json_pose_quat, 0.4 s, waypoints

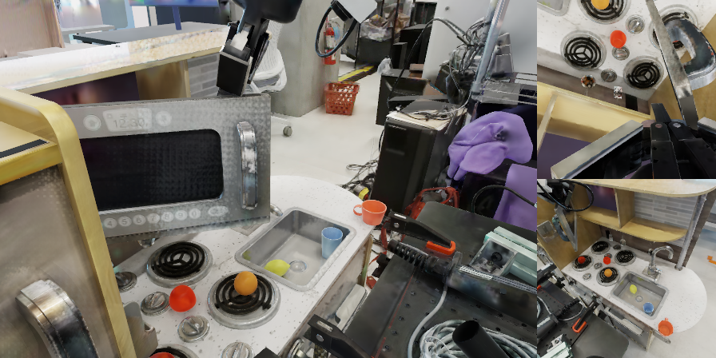R 522 96 387, 31 19 -93, -49 87 1, 0. Camera 223 405 524, 53 -70 -48, -80 -61 0
{"arm": {"position": [0.522, 0.096, 0.387], "rotation": [0.179, -0.250, 0.950, 0.053], "gripper": 0.000}}

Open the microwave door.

{"arm": {"position": [0.467, 0.141, 0.385], "rotation": [0.180, -0.316, 0.930, 0.060]}}
